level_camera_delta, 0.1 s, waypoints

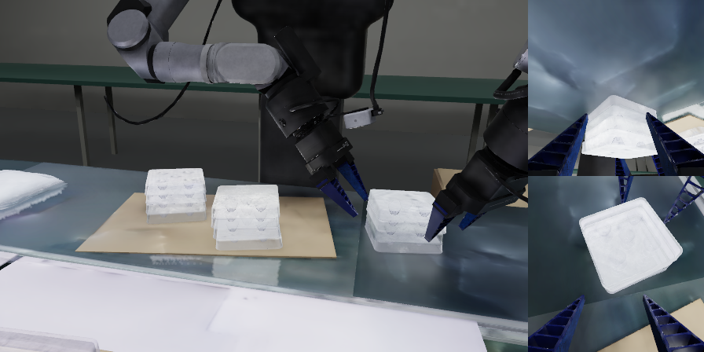R 167 275 703, 61 73 -30, -44 0 -90, 77. L 276 274 590, -22 91 36, -85 0 -53, 76. Camera 318, 0 31 95, 100 -1 0

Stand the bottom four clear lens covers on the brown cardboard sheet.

R505520495500502503494 L495515505501502500494
